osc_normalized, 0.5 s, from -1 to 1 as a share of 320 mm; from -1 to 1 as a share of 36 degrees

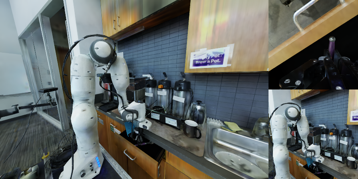R 292 -149 90, -1 0 -100, 59 80 0, 12. Camera -151 -490 625, 75 63 -19, 64 -77 -2

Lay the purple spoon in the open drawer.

[0.013, 0.000, -0.120, 0.000, -0.003, 0.443, 0.99]
